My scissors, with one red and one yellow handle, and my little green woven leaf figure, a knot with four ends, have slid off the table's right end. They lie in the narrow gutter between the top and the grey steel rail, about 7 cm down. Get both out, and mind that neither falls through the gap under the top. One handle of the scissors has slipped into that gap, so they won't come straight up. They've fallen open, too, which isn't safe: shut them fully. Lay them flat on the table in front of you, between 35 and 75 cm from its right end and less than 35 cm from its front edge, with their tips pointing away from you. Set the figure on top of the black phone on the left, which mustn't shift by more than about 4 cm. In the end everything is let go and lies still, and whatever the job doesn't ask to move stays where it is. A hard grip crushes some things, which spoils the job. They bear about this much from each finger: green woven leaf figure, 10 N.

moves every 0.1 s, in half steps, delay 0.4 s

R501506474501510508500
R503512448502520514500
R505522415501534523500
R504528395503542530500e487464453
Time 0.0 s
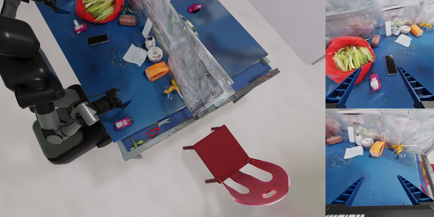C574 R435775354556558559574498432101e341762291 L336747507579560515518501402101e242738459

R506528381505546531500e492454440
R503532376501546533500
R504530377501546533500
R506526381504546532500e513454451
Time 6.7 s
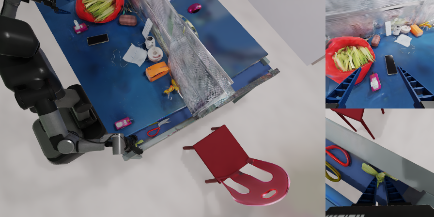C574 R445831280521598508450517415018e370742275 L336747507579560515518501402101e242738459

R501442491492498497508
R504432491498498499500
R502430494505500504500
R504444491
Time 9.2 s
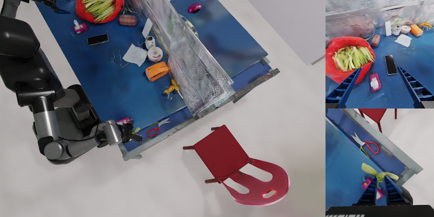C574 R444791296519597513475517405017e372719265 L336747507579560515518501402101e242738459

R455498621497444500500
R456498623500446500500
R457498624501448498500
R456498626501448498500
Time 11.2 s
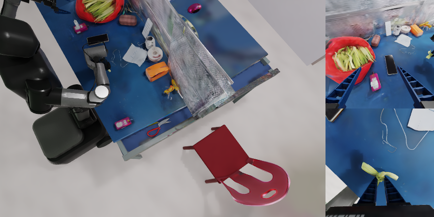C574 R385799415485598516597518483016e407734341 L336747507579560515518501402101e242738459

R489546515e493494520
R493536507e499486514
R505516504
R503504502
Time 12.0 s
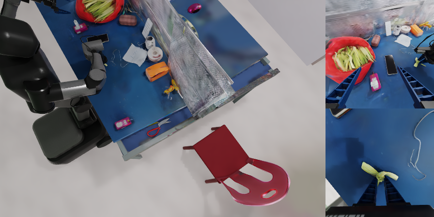C574 R374812431483598513598518497016e401733360 L336747507579560515518501402101e242738459

hold
R500500500501500498516
R500500500501500498516
R500500500500500500509
hold
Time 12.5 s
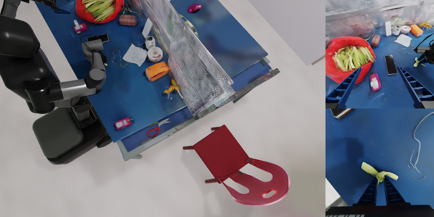C574 R374812431483598514598517497016e401732360 L336747507579560515518501402101e242738459

hold
hold
R504476495
R507452490
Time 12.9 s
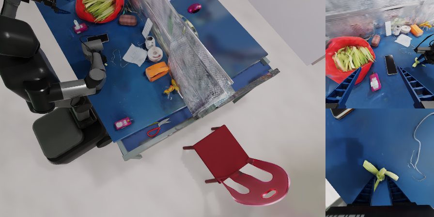C574 R374812431484598514598517497031e401732360 L336747507579560515518501402101e242738459

R528444475503506500500 Le478472496
R543450457506512499500e548454441 Le474464496
R567460430510520497500e555454399 L496506499
R583466412512524497500
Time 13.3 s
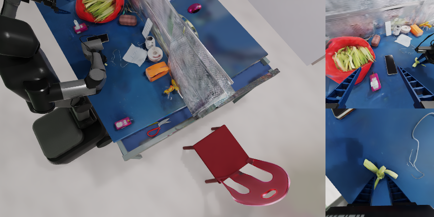C574 R374810430483598514598517497031e401732360 L336747507579560515518501402101e242738459

R586470404512528497500 L512508484503510502500
R583472405511528498500 L520516465508522506500e487466508
R578476406511526498500 L532528442512536511500e491460516
R578480406511526498500 L535540427513544517500
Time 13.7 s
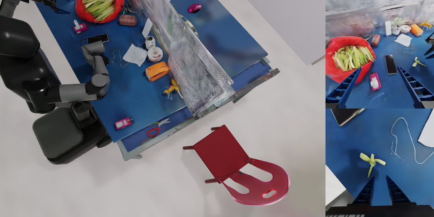C574 R385799420486597521598517487031e411723345 L335747507579560515518501402101e240734459

R576484402510526497500 L541542419513546517500
R578488396508526499500 L544540418516548516500
R577494390507526497495e453458387 L541540419516550516500
R580496385505528496495e448452398 L541540419516550516500e534446552
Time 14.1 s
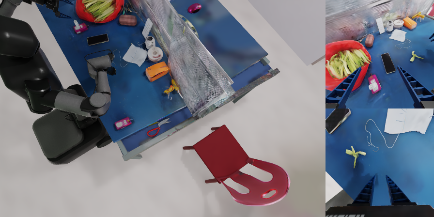C574 R400793404492595531595517472031e414718320 L339750501578563507502508400101e239731460

R575502379506528499495 L542542417516550516500e545440554
R578504374504528498495 L541544416514548518500
R581510371502528497495 L542544414514550518500
R579510372502528497500 L543546413517554517500
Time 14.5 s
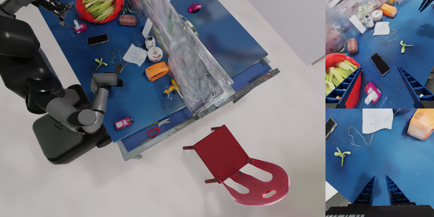C574 R418790381502592539588518455028e407707293 L349760482567573487462518409101e246725470

R575514372501528498500 L544548416517554517500
R574514373502526497500 L544548416516554516500
R573512375502526497500 L543546420514550515485
R573512375501528498500 L538548426511546515485e621518503
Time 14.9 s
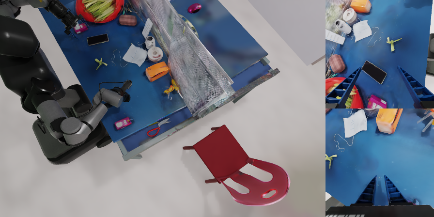C574 R432789361510590543580519443022e397695281 L356768467552582476434521428101e257716480

R573512378501526498500 L531548436509542514476e607504495
R572512379502526497500 L524550446512538514483
R561522394502524497500 L521548451509532511476
R552534404501520498500 L518544454506528512483
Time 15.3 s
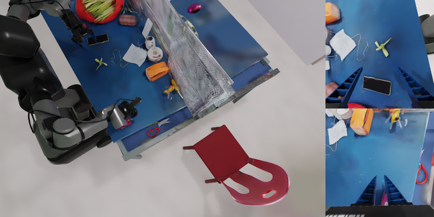C574 R449791335520588544568520429022e392688278 L366779449528592471407518467091e286723485

R538552426502514501500 L511536468503520510484e553484489
R529566442500512500500 L508526476501514506491e535470496
R515584466500506500500 L499516494500504503500
R506594477e501600506 L496510495
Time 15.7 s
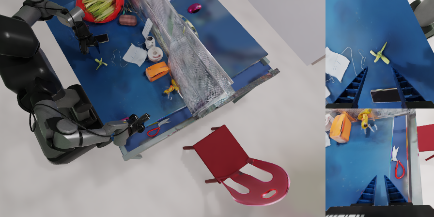C574 R463793313530586542556520420022e392691277 L372787439512596475401511495060e306725483

R501588488e499596509 L494508498
R503576490 L494506498e499466509
R500556493 L494506498e500458510
R503540500 L495504504
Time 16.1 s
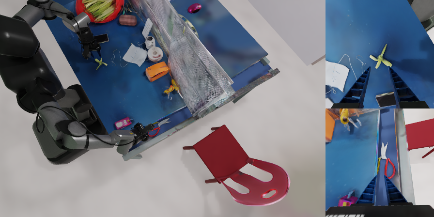C574 R469807303532586540552519417022e395705278 L374791435506597477400508505048e314722481

R503518500 L495504496
R502506501 L497504498
hold
hold
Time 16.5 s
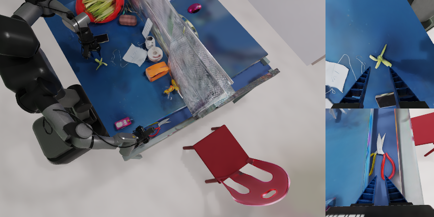C574 R469821301532586540551520417022e395720281 L374791435506597477400508505048e314718482

hold
hold
hold
hold
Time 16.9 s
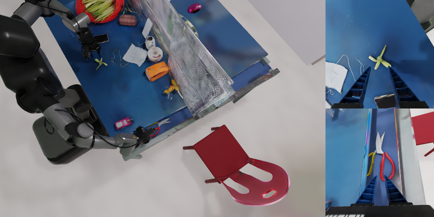C574 R469823301532586540551520416022e395722282 L373792435506597476400507504048e314718482

hold
L500524500495496496500
L498546499490492490500
L492564497490492493490
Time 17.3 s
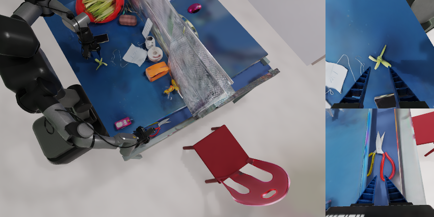C574 R469823301532586540551520416022e395722282 L373792435506597476400507504048e313718482

L494566491494494495490
L499550487497498498488
L498536489497500500492
L502518494
L498508499
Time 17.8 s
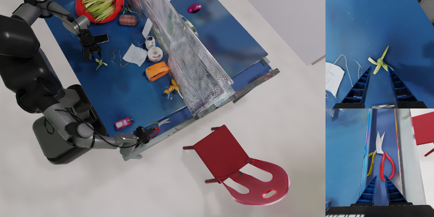C574 R469823301532586540551520416022e395722282 L374801434513595471401514499041e309722483

hold
hold
L500506500
L503510500
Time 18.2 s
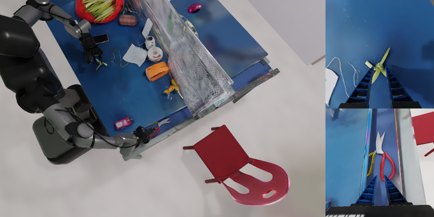C574 R469823301532586540551520416022e395722282 L374806433514594469401514498032e309726482

L501510498
L500510500
L500508500
L501510498
L500510497
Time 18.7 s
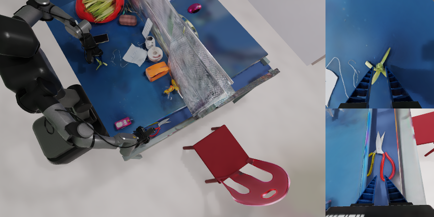C574 R469823301532586540551520416022e395722282 L374807433514594469401514498032e309726482

L500510497
L500510497
L500508497
L500506497
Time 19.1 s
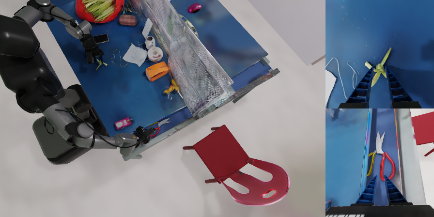C574 R469823301532586540551520416022e395722282 L375809433514594469401514498032e309727481

L501506498
L501508498
L500508497
L500508497
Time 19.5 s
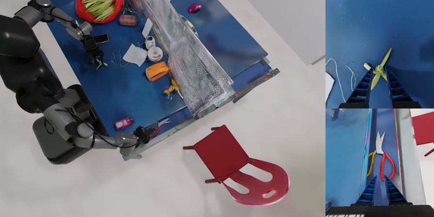C574 R469823301532586540551520416022e395722282 L375811432514594469401514498032e310728481

L498508499
L500500500
L500500500
hold
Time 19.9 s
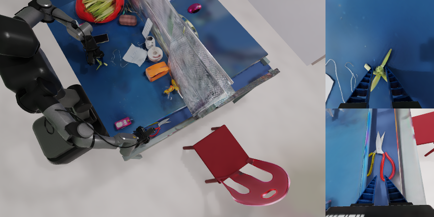C574 R469823301532586540551520416022e395722282 L375812432514594469401514498032e310729480

L500498500
L500496500
hold
hold
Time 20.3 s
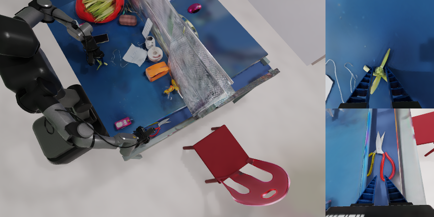C574 R469823301532586540551520416022e395722282 L375812432514594469401514498032e310729480

hold
L500498500500500500493
L500500500500500500493
L500500500500500500489
L500500500500500500492
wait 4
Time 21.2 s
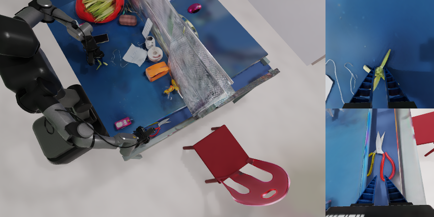C574 R469823301532586540551520416022e395722282 L375812432514594469401514498020e310729480

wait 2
L499484502500500500495
L498466503500500500495
L502456504501500498495
L500456503501500498495
L500466503498500499495
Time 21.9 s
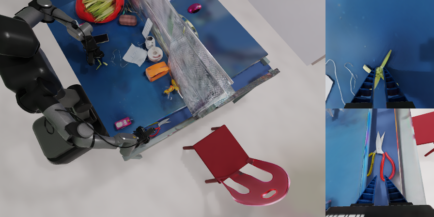C574 R469823301532586540551520416022e395722282 L375811432514594469401514498018e310728480

L500476503500500500508
L499488502
L500496500
L500500500
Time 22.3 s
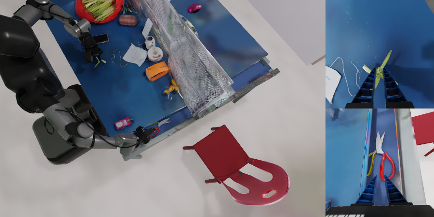C574 R469823301532586540551520416022e395722282 L375803432514594469401514498016e309724482

hold
hold
L496490522500496500500
L490480545500490500500
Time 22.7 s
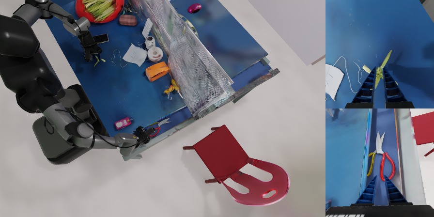C574 R469823301532586540551520416022e395722282 L375801432514594470401514498016e309722483

L484478580501482498500
L478480600500476500500
L474494622500470500500
L474504632500468500500
L471512629499468502500
L473510623500470500500e453502501
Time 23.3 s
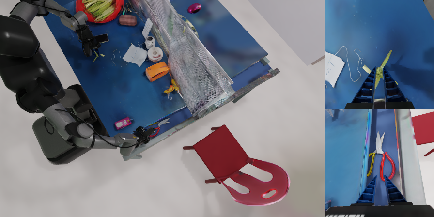C574 R469823301532586540551520416022e395722282 L372797444517594471402514489016e302719485

L476516606500474500500e467512498
L479524591499478502500
L486536561499486502500
L492546539500492500500
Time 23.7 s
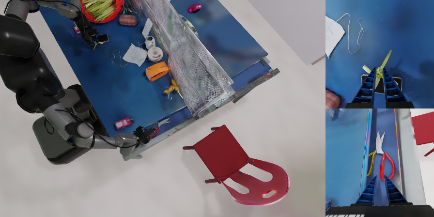C574 R469823301532586540551520416022e395722282 L368797470523594475406515469016e290714488

L493544517
L492538511
L496522505
L497510500
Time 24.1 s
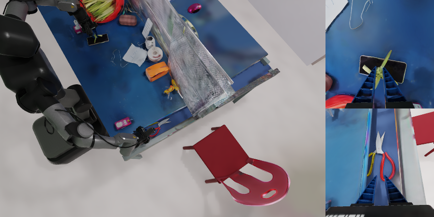C574 R469823301532586540551520416022e395722282 L364802486526594478411515457016e286717487

L497504500
L497504500
L497504500
L497504500
